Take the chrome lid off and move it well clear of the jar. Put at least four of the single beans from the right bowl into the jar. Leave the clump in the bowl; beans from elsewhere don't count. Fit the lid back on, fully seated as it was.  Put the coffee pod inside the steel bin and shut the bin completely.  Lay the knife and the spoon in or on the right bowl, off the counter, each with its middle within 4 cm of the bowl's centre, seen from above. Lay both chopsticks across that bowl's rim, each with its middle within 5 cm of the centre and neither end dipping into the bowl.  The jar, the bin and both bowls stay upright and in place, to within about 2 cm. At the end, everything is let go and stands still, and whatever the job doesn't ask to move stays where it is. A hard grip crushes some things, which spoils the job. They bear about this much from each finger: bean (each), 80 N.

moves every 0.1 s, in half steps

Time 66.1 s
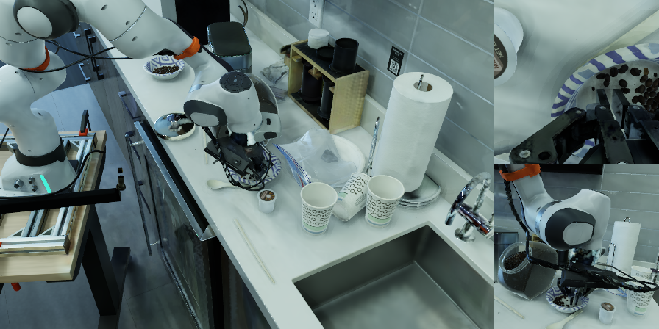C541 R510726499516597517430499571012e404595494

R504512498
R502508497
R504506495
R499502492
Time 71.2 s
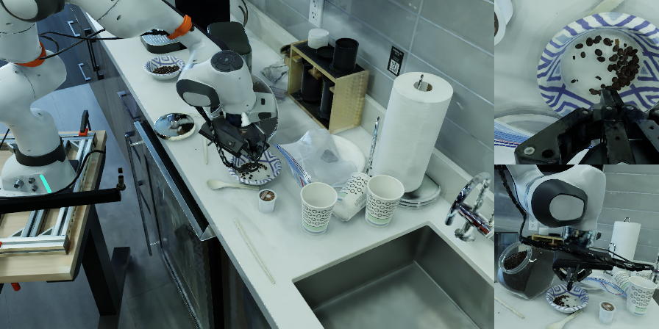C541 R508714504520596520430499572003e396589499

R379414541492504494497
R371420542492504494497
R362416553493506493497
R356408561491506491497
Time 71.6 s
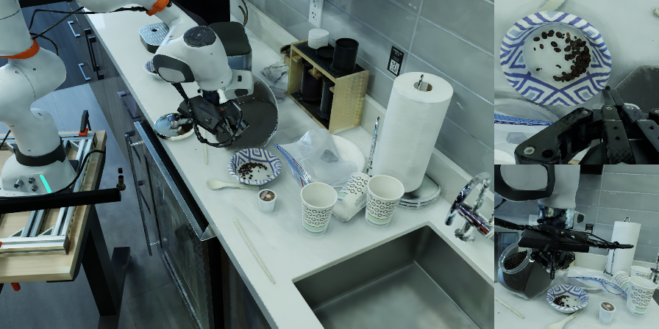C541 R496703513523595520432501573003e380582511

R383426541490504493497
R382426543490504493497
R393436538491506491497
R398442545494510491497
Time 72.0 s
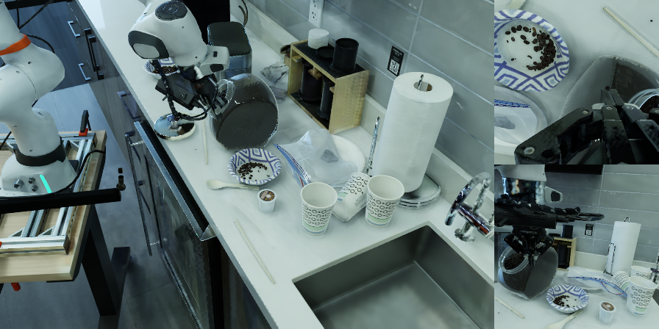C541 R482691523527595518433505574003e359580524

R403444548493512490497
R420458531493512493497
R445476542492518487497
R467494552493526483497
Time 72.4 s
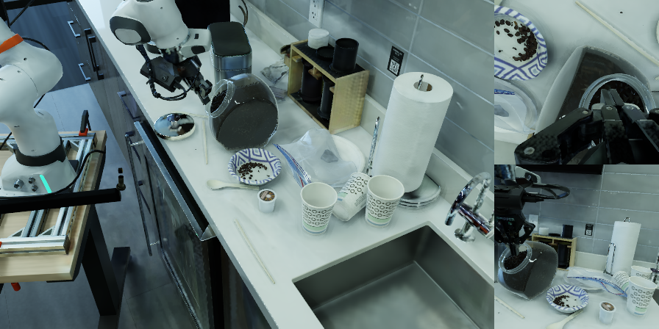C541 R474685532532593516437509577003e344582531

R482504556494528481497
R502526548495524484497
R515538533494520488497
R526544522494516491497
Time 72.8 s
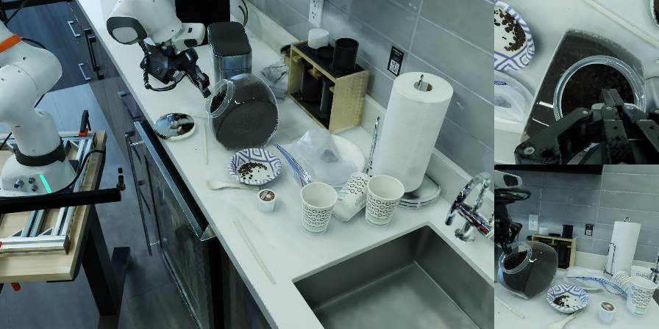C541 R475688543541591511445514582003e342583534

R526540509496512495497
R527540500498508496497
R528534496498506499497
R528528498
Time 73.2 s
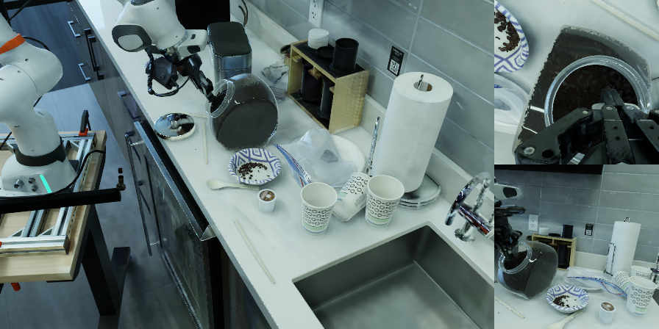C541 R478693545542590510448515584003e349582533

R527524500
R524518500
R523516499
R520514497
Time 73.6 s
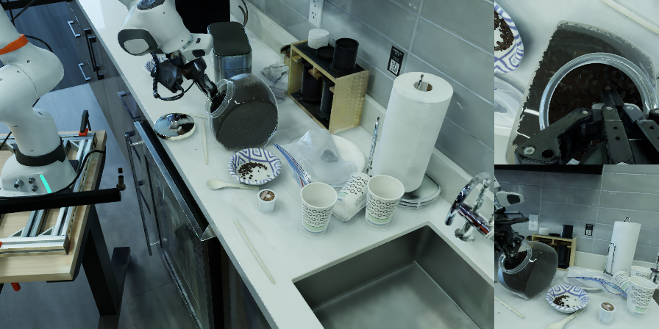C541 R480696546542590511448514584003e355581532

R520514497
R518514496
R515510493
R511504491
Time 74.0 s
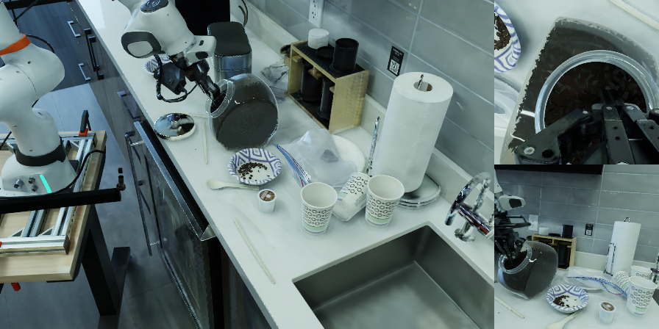C541 R482698547542590511448514584003e358581531

R508500489
R505498489495502496497
R504498488494502498497
R504498488494502498497
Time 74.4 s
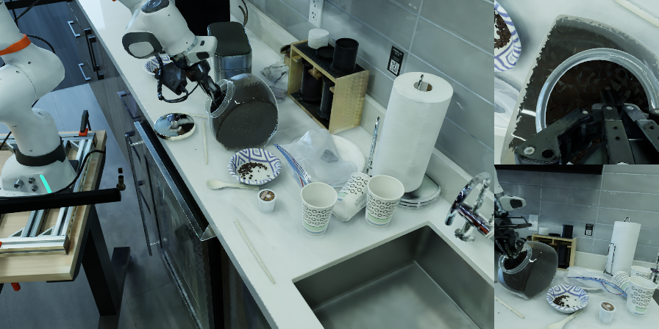C541 R483698547542590510448514584003e359581531

R501500488
R501498491
R499498494
R498498496
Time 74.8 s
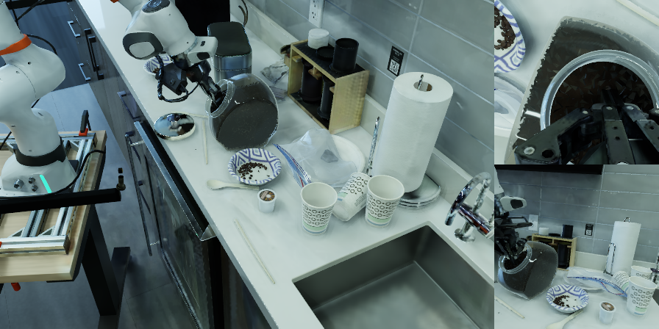C541 R483699546542590509449516585003e360581531

R498496496
R497498498
R497498498
R497500498
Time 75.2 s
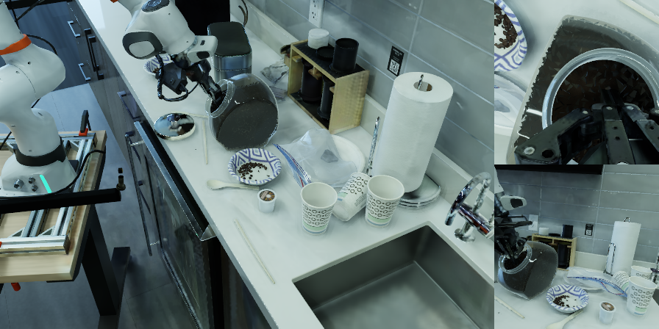C541 R483698546543590509449516585003e359581532

R497502498
R496502499
R496504499
R496504499
R496502499
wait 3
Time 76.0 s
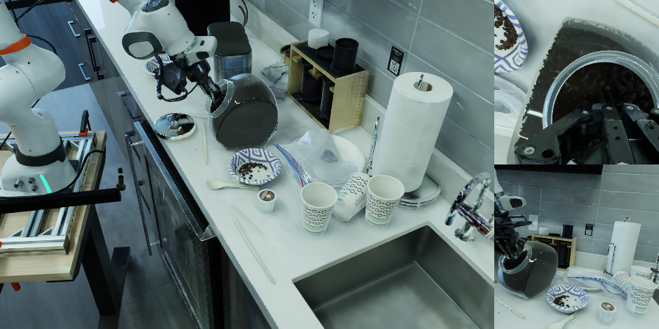C541 R483698546543590508449517585003e359581532

R499500502500500500514
R499500502500500500511
R475470484500500500510
R451440469
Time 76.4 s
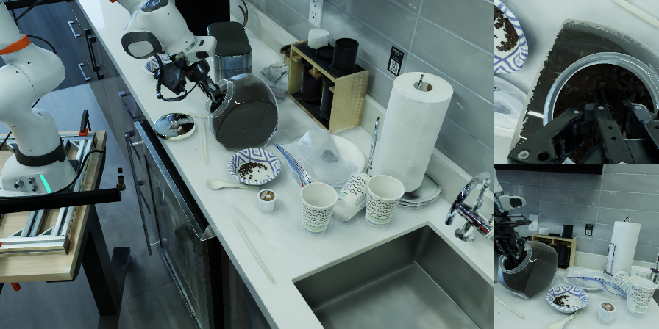C541 R482698546543590508449516585015e358581532

R443418439500500503500
R442406416498498506500
R461420405499496509500
R477440402497496510500
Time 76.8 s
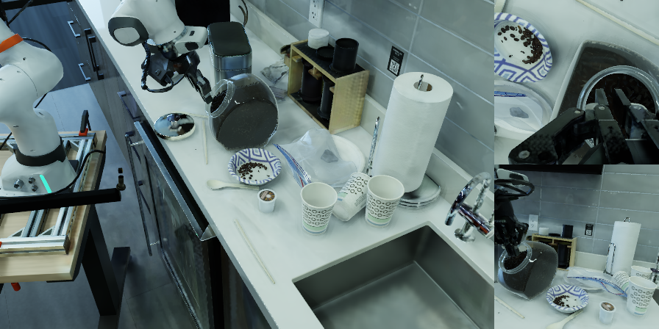C541 R475686533538592506451515586014e342584535

R491464410498494513500
R518490414497494515500
R542506419498492516500
R556514430501492516500
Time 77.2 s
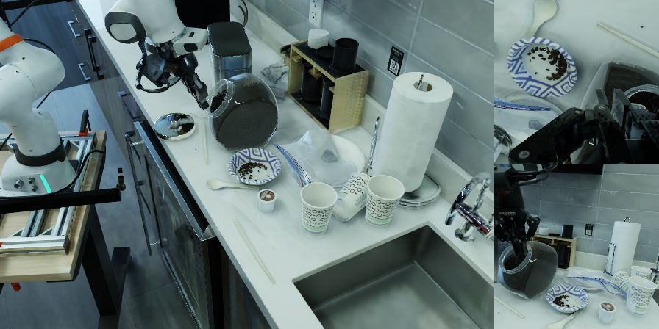C541 R474683519533594502451516586014e343584535

R574530445504492518500
R587544455505492521500
R594550467505492521500
R601560477505494524500
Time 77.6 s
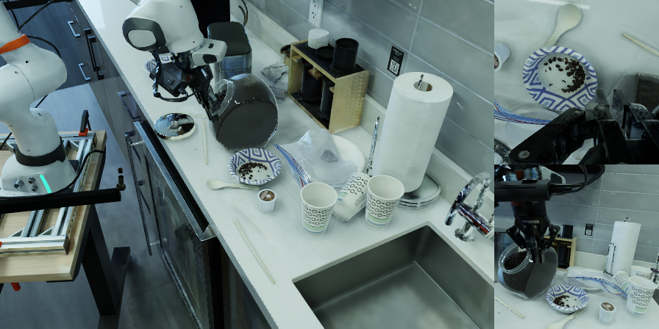C541 R481687511525597499448514584014e355581530

R605564485507496525500
R603562491508498523500
R606564493509498521500
R605566495510498520500
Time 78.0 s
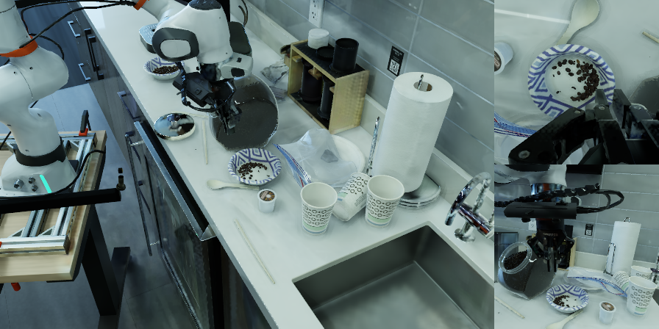C541 R492695508513599497445510583014e376581516

R600564496510500520500
R580552502512500514500
R572548503511500513500
R562542506507500510500
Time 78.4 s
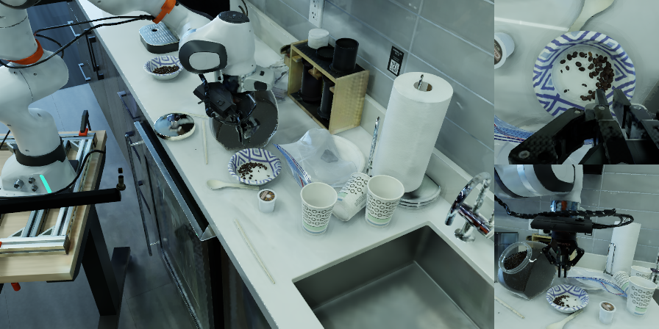C541 R502702506506600498445505583014e389585504

R555538506506500509500
R550534506506500509500
R544532505505498506500
R539530501505498506500
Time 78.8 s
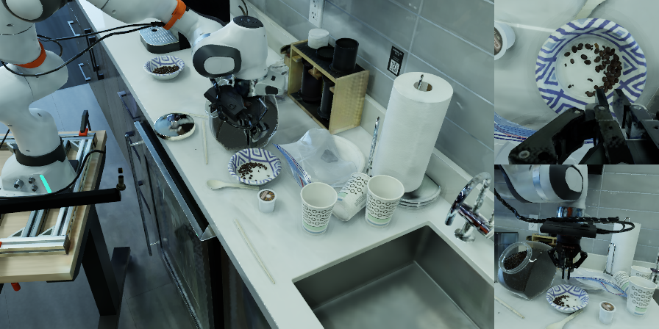C541 R506705507503600498445503583014e396589499

R534530500505500506500
R532530501505500506500
R532530501504500505500
R530528502504500505500
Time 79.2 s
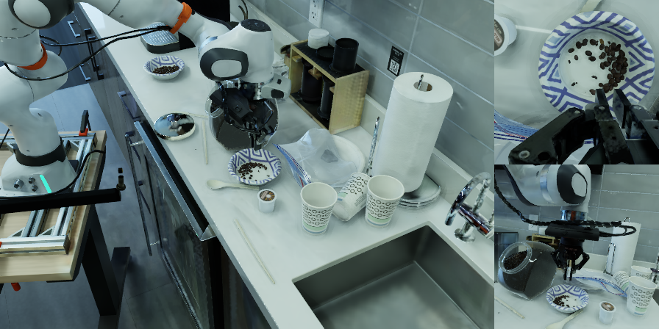C541 R509707506502600498445502584014e399591498

R525526503504500505500
R520522502
R516520502
R514518501
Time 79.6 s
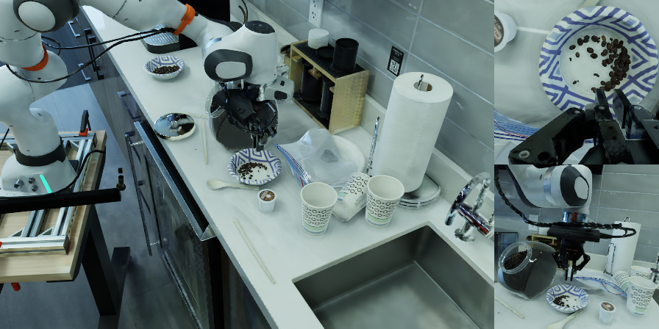C541 R510708507501600499445502584014e401592497

R513518499
R512516501
R509512501
R504506501
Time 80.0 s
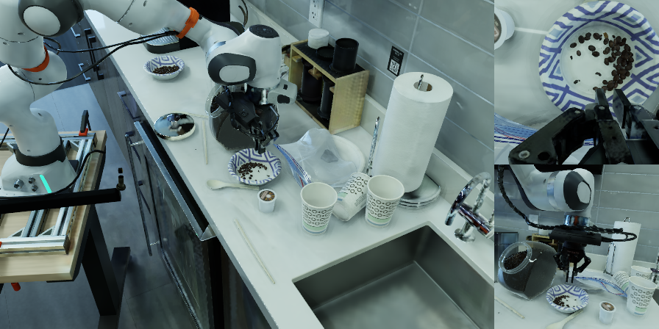C541 R512710507500600500446500584014e403594496

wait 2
R498494499
R496496499
R496496499
R496498499
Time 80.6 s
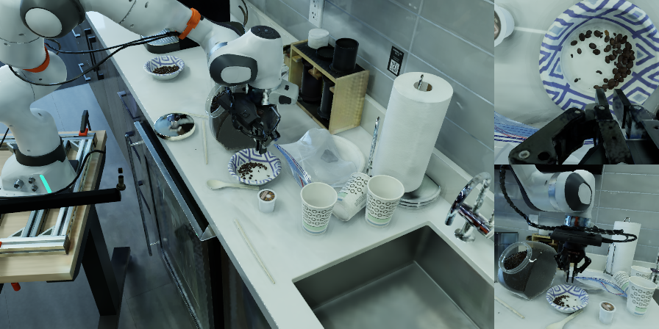C541 R512710507500600500445499584014e404595496

R496498499
R496498499
R496498499
R496498499
R496498499
R496498499
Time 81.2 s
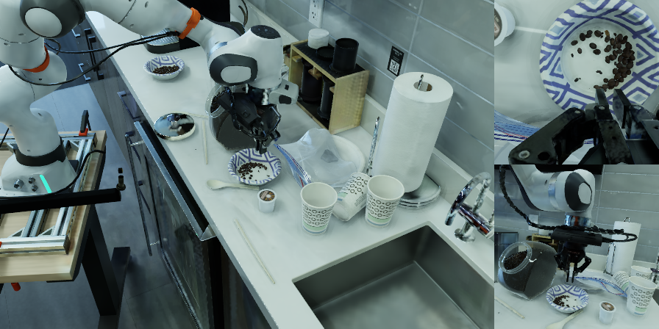C541 R512710507500600500445500583014e404595496

R496498499
R496500499
R496502499
R496502499
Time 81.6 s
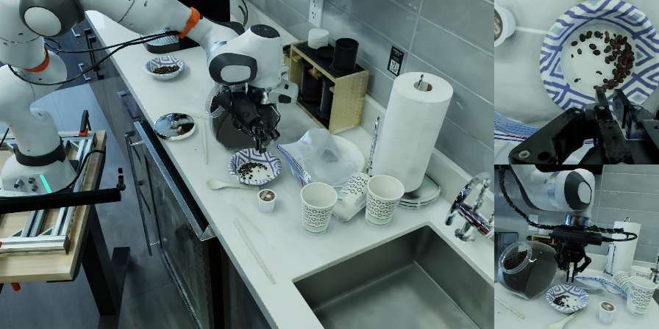C541 R512710507500600500445500583014e404594496

hold
hold
hold
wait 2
R500512490501484498500
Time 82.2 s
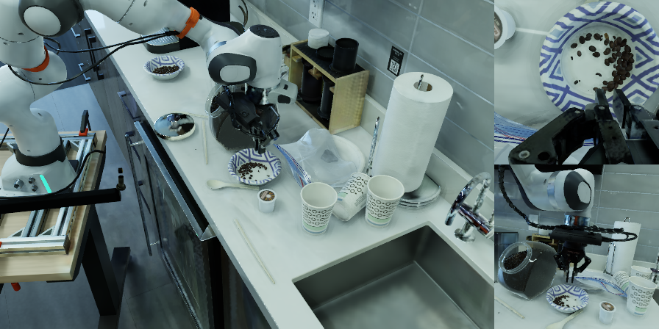C541 R512710506499600500445500583014e403594496

R497522480501470498500
R495532469501460498500
R497540463501454498500
R498544462501452498500
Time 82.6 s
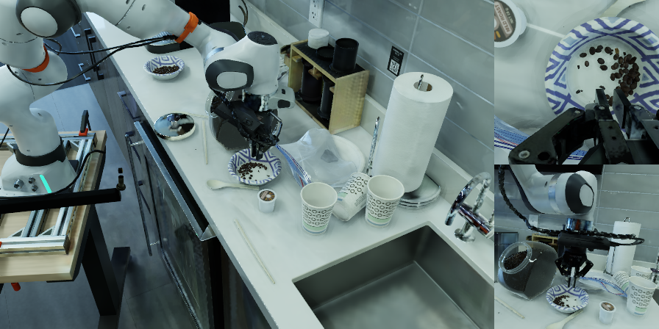C541 R509713502499600499429499571014e403594494

R502546467501454498500
R508538479502466497500
R511536488502476497500
R514534495502482497500
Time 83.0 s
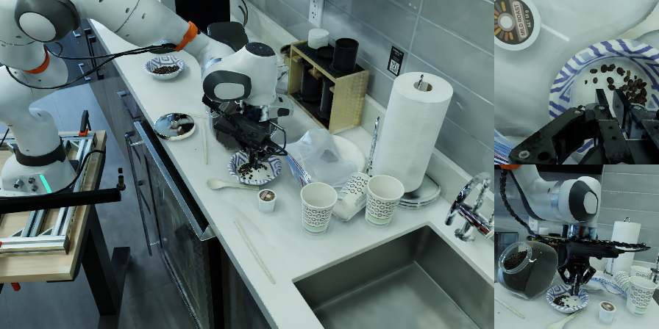C541 R508717498498600499418499558014e404595492

R514534498502486497500
R514534498502490497500
R514532498502490497500
R515532496502492497500
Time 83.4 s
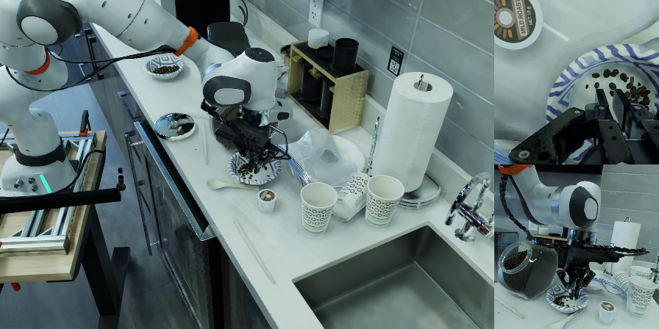C541 R508720497498600499415499553014e405597491

R515532496502492497500
R515528496502494497500
R514522498502496497500
R514516501
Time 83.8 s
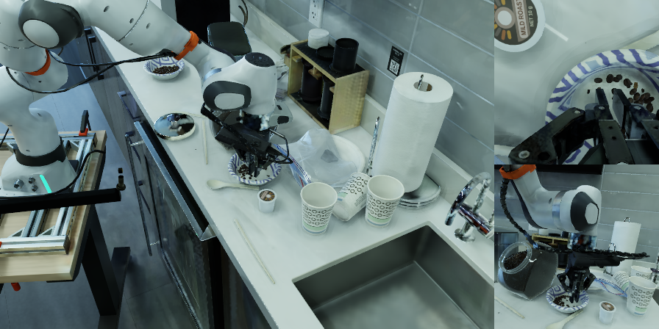C541 R508723497498600499414499551014e406598490

R514512501
R516512502
R516512502
R513510502
